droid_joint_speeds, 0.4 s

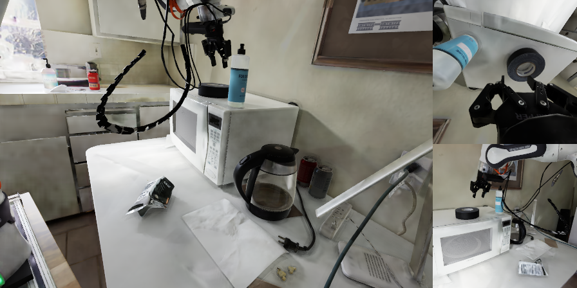R joints -16 25 33 -76 -22 120 22, 763 107 447, 38 -1 -93, 8 100 3, 65. Camera 59 -511 468, 71 60 -37, 67 -74 8

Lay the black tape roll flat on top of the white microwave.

done
